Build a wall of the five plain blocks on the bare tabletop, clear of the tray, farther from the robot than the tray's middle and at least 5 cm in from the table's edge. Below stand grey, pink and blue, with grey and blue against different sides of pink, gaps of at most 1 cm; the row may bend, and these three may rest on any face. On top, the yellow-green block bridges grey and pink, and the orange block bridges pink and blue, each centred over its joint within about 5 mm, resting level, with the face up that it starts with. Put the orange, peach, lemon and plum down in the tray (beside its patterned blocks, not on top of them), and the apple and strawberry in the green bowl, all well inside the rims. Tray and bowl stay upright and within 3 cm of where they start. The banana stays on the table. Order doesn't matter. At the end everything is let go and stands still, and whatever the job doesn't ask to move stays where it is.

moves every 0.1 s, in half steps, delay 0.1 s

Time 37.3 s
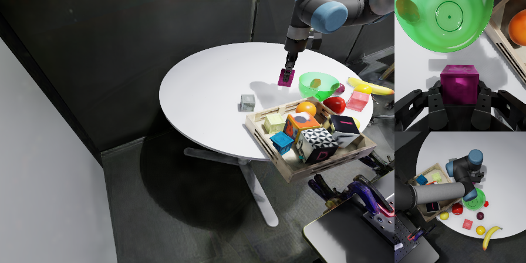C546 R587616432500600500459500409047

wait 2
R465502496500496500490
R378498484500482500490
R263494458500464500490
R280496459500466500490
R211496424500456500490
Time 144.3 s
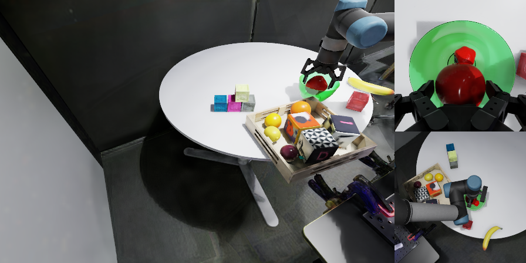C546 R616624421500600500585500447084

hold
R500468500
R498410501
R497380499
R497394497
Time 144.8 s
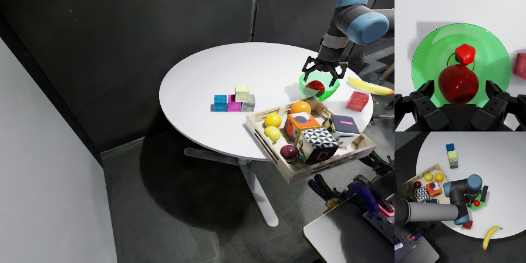C546 R616618422500600500585500447084

R497422497
R497456497
R497478499
R497490499
R497496499
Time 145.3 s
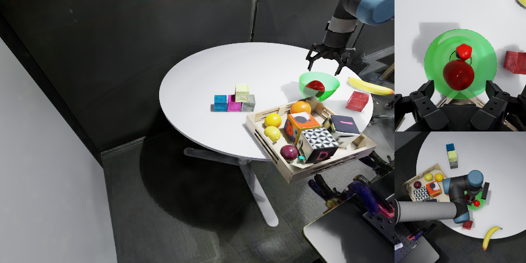C546 R616608421500600500585500447084

hold
hold
R550516487500502500500
R659546444500508500500
R753574392500516500500
R732568397501516502500
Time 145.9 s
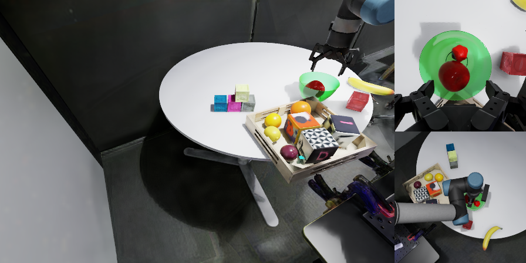C546 R631612416500600500583500445084

R674552414501512502500
R644544418501510502500
R593530442500508500500
R563522460
R536514474
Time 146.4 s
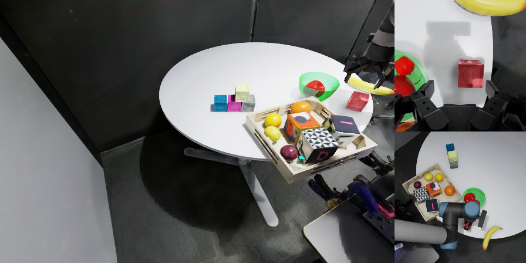C546 R651618406500600500581500441084

R521508485
R512506492
R506504494
R505504496
R503502497
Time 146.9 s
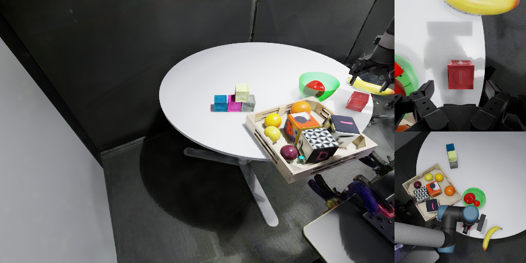C546 R653619404500600500580500440084

hold
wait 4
R499526503
R499576503
R498602501
R497594499
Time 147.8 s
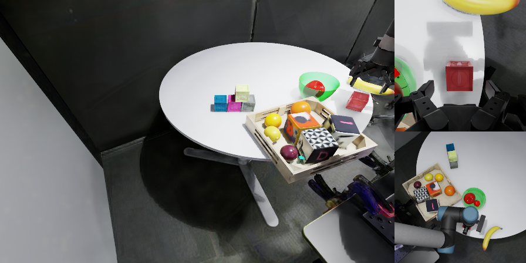C546 R654625404500600500580500440084

R497570497
R497544497
R497524497
R497516497
R497510499
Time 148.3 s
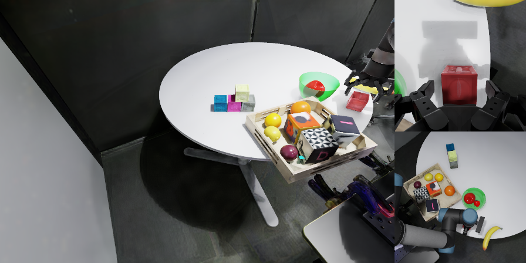C546 R654632404500600500580500440084

R497504499
hold
hold
R498496501
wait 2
R501496502
R501496502
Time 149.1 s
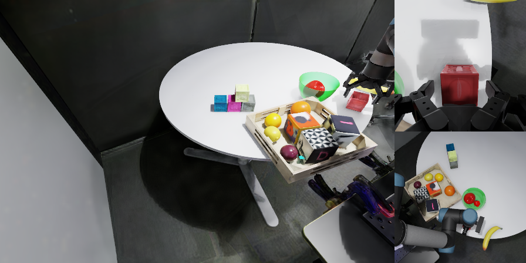C546 R653632404500600500580500440084

R501496504
R501496504
R501496502
hold
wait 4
R500500500500498500460
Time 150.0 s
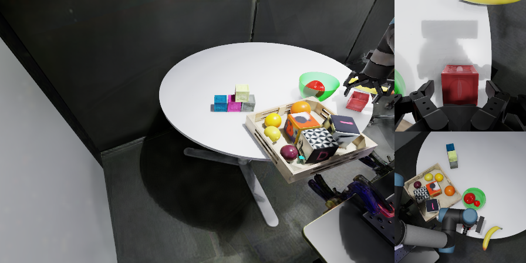C546 R653632404500600500580500440084

R500498500500498500460
R500498500500500500460
hold
R500500500500500500460
R500500500500500500460
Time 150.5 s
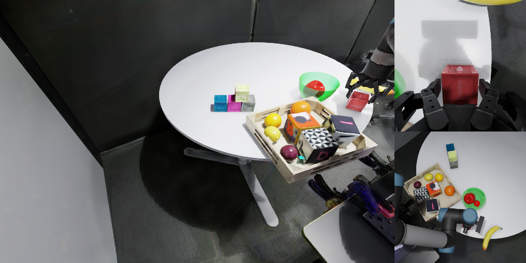C546 R653631404500600500580500440047

R500500500500500500460
R500502500500500500460
R500502500500500500460
R500502500500500500460
R501486502500500500460
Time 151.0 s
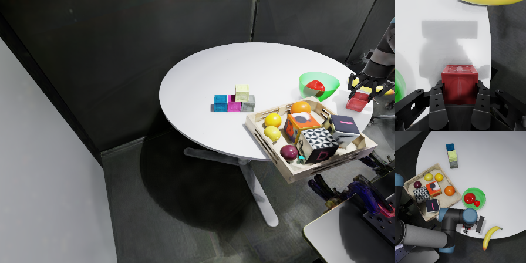C546 R653631404500600500580500440042

R502444506
R502390508
R502340506
R500318500
R498336494
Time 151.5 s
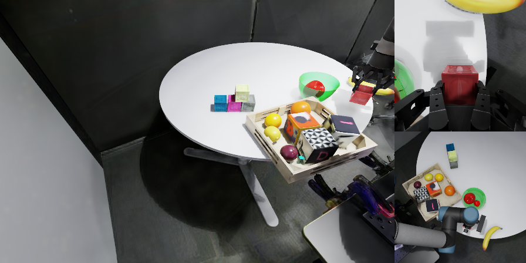C546 R653618405500600500580500440042

R498380492
R498426494
R499460496
R500480500
R500490500
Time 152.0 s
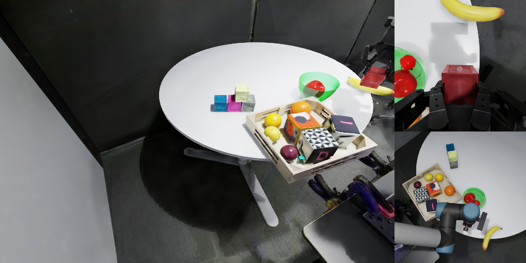C546 R653603404500600500580500440042

R501496502
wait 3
R498502501
R492500507500502500490
R479500515500506500490
R464498526498512501490
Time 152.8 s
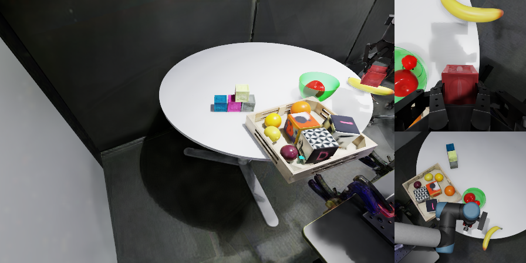C546 R653602405501600500580500440042

R446498536498516501490
R430498545498522501490
R412498553498526501490
R394498558498530501490
R377498563498534501490
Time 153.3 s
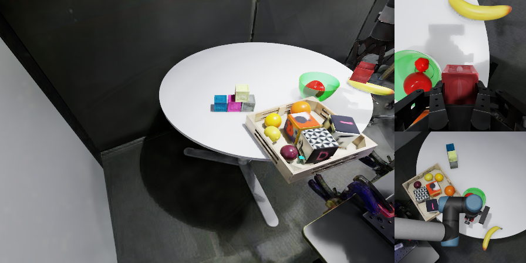C546 R643601411500600500573500432042

R359498565500538500490
R342498566500540500490
R327498564500542500490
R313500558498544501490
R300500551498546501490
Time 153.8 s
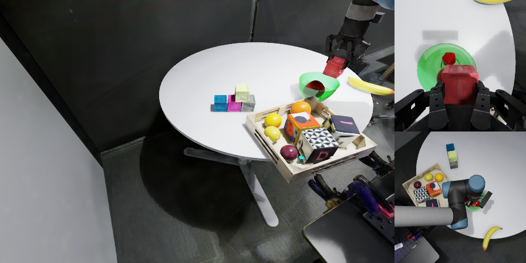C546 R620600421500600501558500419042

R290502544498548501490
R280502535498548501490
R273502524498550501490
R269504513498550501490
R268504503498548501490
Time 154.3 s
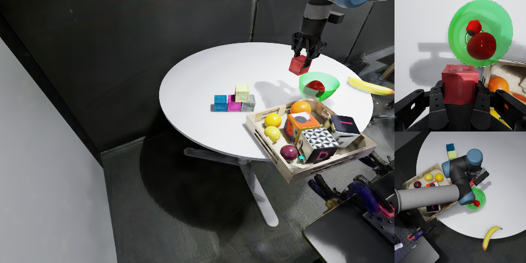C546 R588599428500600500536500407042

R269506492498548501490
R274506480498546501490
R282508471498544501490
R291510462500542500490
R304510456500538500490
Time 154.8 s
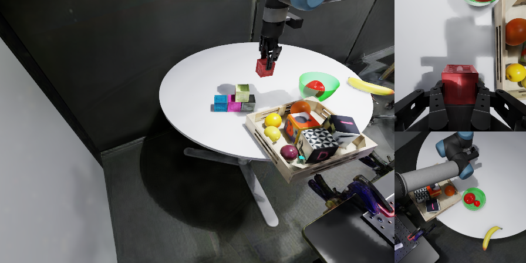C546 R554598426500600500512500401042

R320510453500536500490
R338510452497532499490
R360510453497528499490
R384512456497524499490
R409512463497520499490
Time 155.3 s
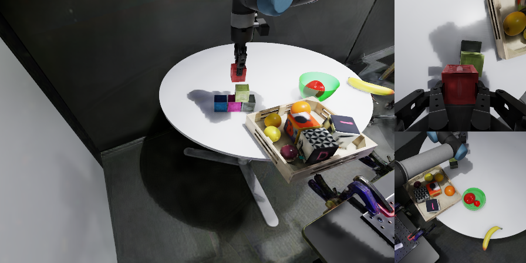C546 R529598419500600500495500400042

R435512472499514498490
R459510481499508498490
R478510490
R490510495
R497510497
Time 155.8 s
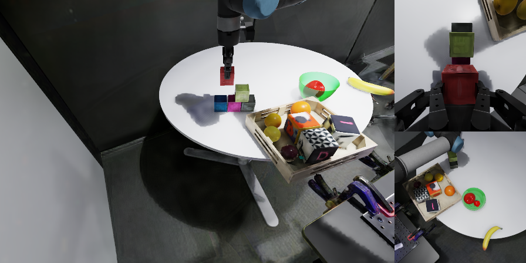C546 R521599416500600501490501401042

R499510498
R499508498
R502506499
R502504499
hold
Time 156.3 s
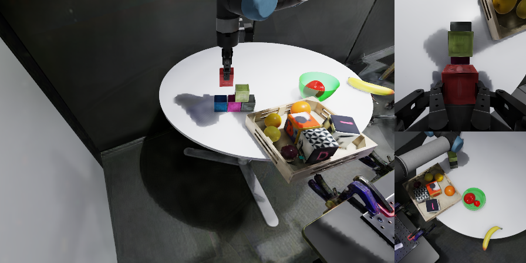C546 R521600416501600500489500401042

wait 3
R503536501
R511604501
R515638500
R515624500
R512590498
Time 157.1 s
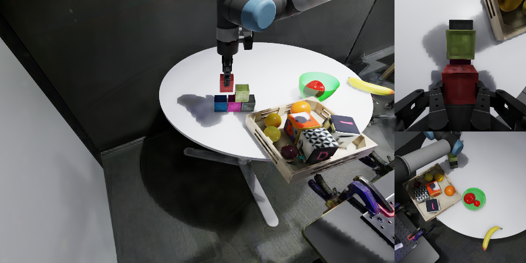C546 R521611416501600500490500401042

R508552500
R506526500
R504514501
R504506501
R503504501
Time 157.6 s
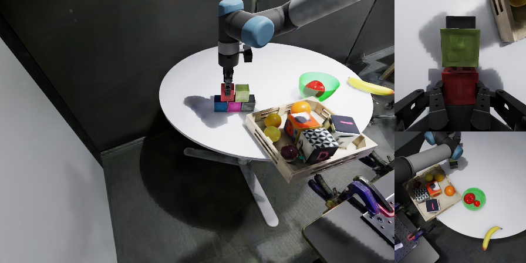C546 R522617416501600500490500401042

hold
hold
R500496500501502502540
R500492500501500502540
R500492500500500500540
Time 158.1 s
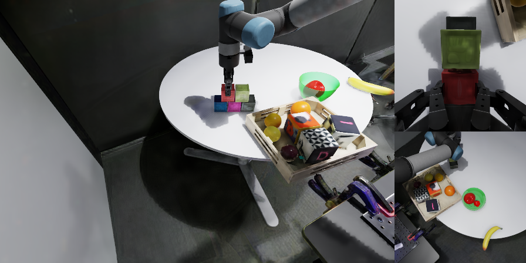C546 R523618416500600500489500401042

R500490500500500500540
R498490501500500500540
R498490501500500500529
R499490503501500502515
R497490503
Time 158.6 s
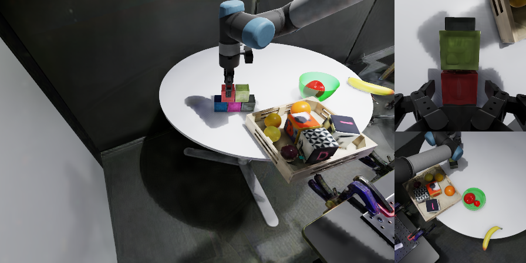C546 R523618415501600499489500401082

R497490503
R497490503
R499492503
R498494501
hold
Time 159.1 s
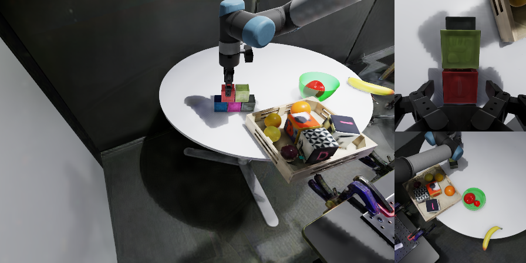C546 R522617416500600500489500401085

hold
hold
R499452503
R499358503
R502310499
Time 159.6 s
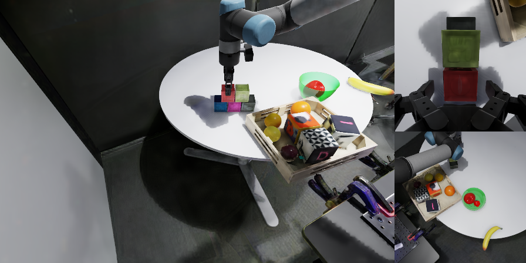C546 R522613416500600500489500401085

R501332497
R503380497
R503432497
R501466497
R502488499
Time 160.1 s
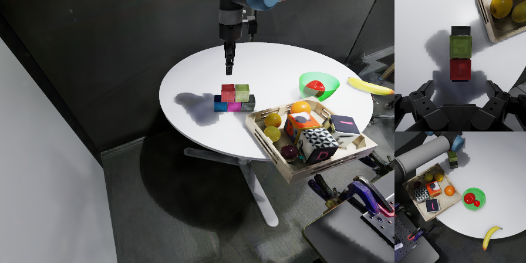C546 R523592416500600500489500401085

hold
R500510500
R498514501
R498514501
R500514500
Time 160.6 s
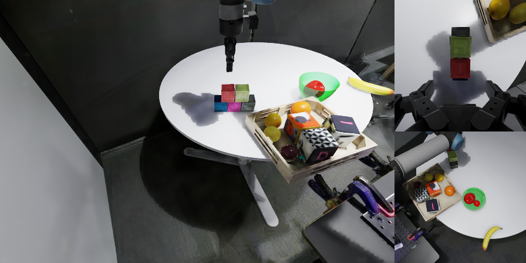C546 R523591416499600500489500401085

R500514500
R499512498
R499508498
R499506498
hold
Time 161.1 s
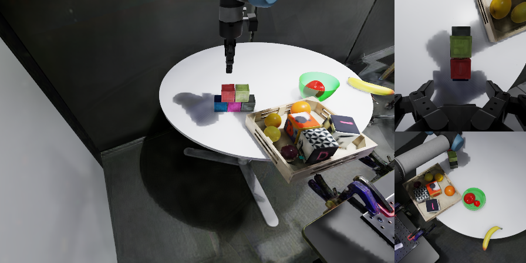C546 R522593416500600500489500401085

hold
hold
hold
hold
hold
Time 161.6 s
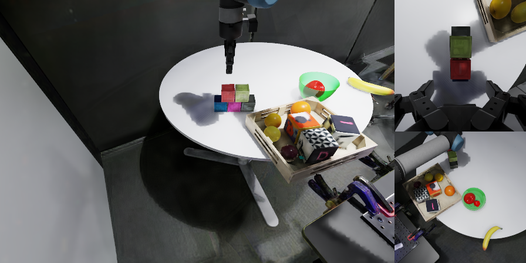C546 R523593416500600500489500401085

hold
hold
hold
hold
hold
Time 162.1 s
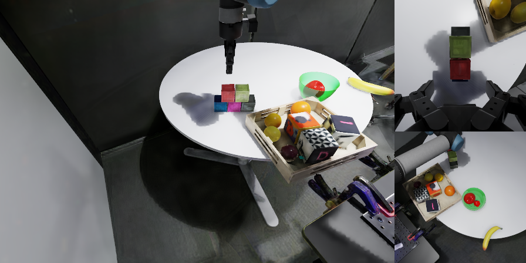C546 R522593416500600500489500401085

hold
hold
hold
hold
hold
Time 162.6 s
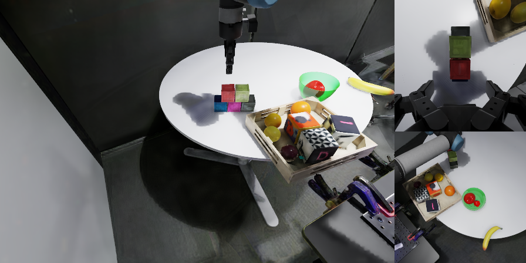C546 R522593416500600500489500401085

done
